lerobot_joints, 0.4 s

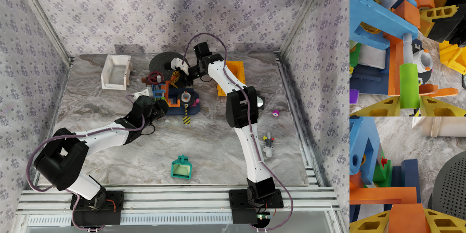R joints 19 147 133 -48 -54 -57, 500 7 110, 0 85 -52, 100 -1 -2, 20. L joints -39 89 43 16 -5 -54, 357 50 133, 75 -45 -49, 0 -74 67, 13. Camera -161 -6 947, 49 1 -87, -1 -100 -1
{"right_j1.pos": 18.7, "right_j2.pos": 146.8, "right_j3.pos": 133.0, "right_j4.pos": -48.2, "right_j5.pos": -54.3, "right_j6.pos": -56.6, "right_grip.pos": 21, "left_j1.pos": -38.9, "left_j2.pos": 88.5, "left_j3.pos": 43.0, "left_j4.pos": 16.4, "left_j5.pos": -5.2, "left_j6.pos": -53.7, "left_grip.pos": 14}

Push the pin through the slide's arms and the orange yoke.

{"right_j1.pos": 18.7, "right_j2.pos": 146.8, "right_j3.pos": 133.0, "right_j4.pos": -48.2, "right_j5.pos": -54.3, "right_j6.pos": -56.6, "right_grip.pos": 6, "left_j1.pos": -35.8, "left_j2.pos": 89.5, "left_j3.pos": 46.1, "left_j4.pos": 12.8, "left_j5.pos": 0.1, "left_j6.pos": -51.9, "left_grip.pos": 0}
